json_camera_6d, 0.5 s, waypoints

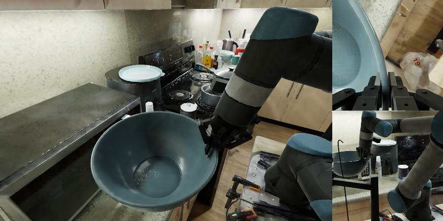R 115 99 398, -24 81 53, 97 23 8, 6. Camera 533, 0 -85 -53
{"arm": {"position": [0.115, 0.099, 0.398], "rotation": [0.054, -0.533, 0.844, 0.970, 0.230, 0.083], "gripper": 0.006}}

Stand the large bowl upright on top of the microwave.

{"arm": {"position": [0.167, 0.013, 0.316], "rotation": [0.101, -0.531, 0.841, 0.966, 0.255, 0.045], "gripper": 0.000}}
